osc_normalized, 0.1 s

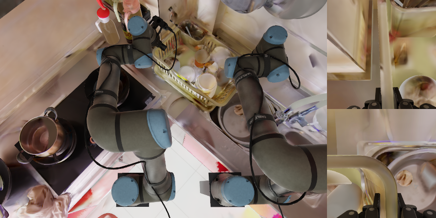R 532 -341 189, -1 0 -100, -67 -74 1, 24. L 708 85 187, 31 -28 -91, -67 -74 0, 18. Camera 32 32 1218, 30 4 -95, 0 -100 -4

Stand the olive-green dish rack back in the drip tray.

[-0.001, -0.001, -0.011, 0.000, 0.000, 0.000, 1.00, 0.001, 0.001, -0.010, 0.000, 0.000, 0.000, 0.99]
